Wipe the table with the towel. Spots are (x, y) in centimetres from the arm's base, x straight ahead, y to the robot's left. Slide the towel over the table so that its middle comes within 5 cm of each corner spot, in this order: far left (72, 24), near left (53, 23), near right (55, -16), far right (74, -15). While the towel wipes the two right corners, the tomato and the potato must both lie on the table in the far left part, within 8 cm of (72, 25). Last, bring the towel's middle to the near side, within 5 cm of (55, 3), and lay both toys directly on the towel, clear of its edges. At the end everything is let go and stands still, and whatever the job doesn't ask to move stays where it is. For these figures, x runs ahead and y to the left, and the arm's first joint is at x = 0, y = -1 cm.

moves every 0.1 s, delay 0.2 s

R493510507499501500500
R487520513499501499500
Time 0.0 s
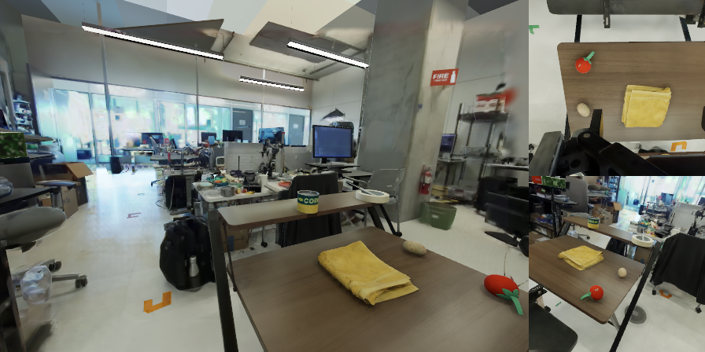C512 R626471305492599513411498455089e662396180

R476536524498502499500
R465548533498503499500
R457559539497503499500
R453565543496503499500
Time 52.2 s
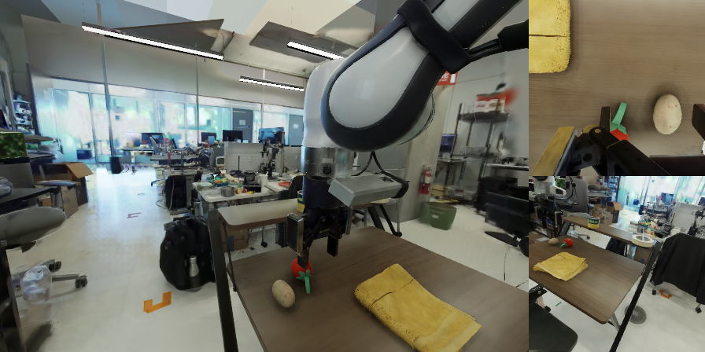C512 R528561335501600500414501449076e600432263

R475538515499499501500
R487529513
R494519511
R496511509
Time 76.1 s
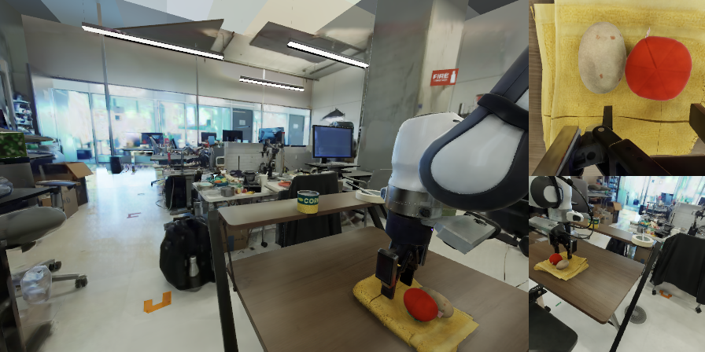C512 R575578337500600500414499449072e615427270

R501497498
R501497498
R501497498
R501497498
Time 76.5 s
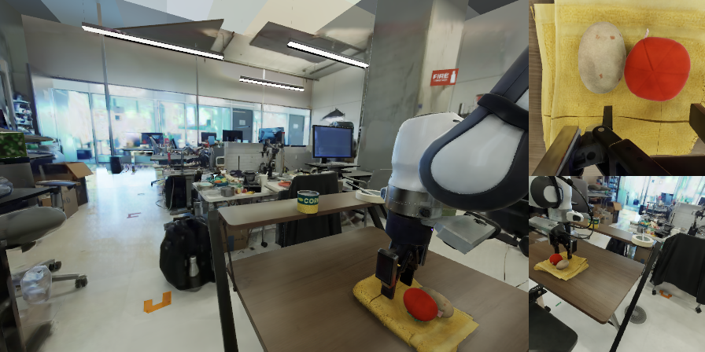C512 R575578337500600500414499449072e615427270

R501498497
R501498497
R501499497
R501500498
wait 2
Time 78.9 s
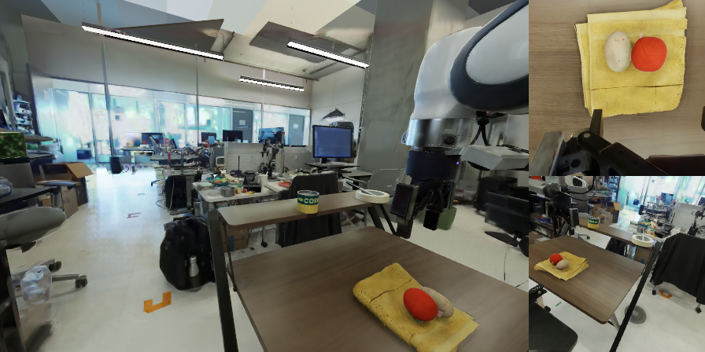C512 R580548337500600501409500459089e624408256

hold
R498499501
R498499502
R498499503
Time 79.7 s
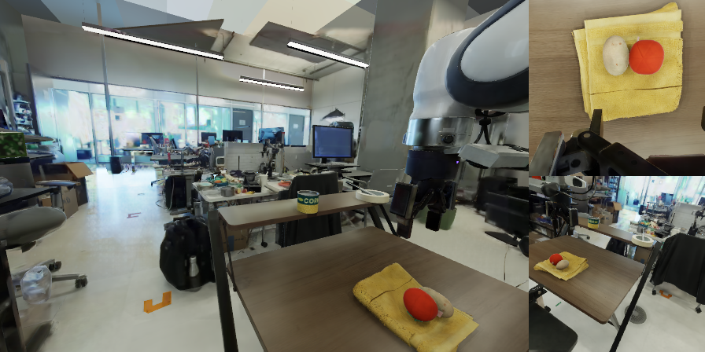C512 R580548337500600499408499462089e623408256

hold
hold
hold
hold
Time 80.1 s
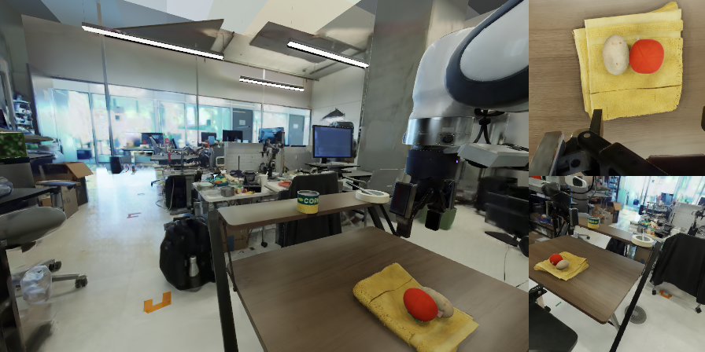C512 R580547337500600499408500462089e623408256

hold
hold
hold
hold
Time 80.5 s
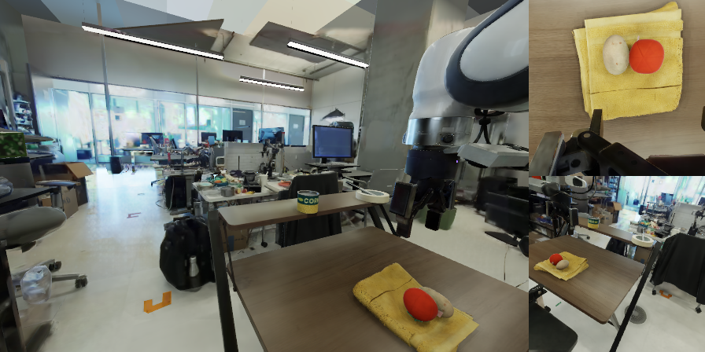C512 R580547337500600499408500462089e623408256

hold
hold
hold
hold
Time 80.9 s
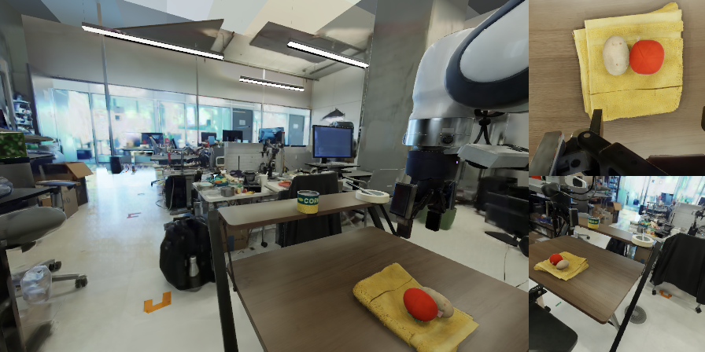C512 R580548337500600499408500462089e623408256

hold
hold
hold
hold
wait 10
done
